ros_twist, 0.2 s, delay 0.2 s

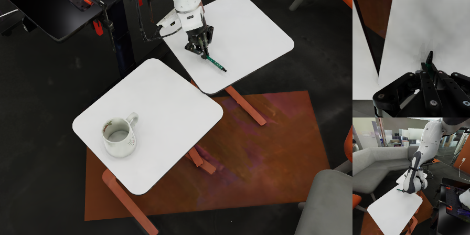R 547 39 37, 37 3 -93, -3 100 2, 10. Camera 1002 -605 1076, -31 33 -89, 74 67 0

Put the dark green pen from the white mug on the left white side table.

twist: {linear: {x: -0.002, y: -0.003, z: 0.001}, angular: {x: -0.01, y: 0.02, z: -0.01}}
gripper: {position: 0.000}
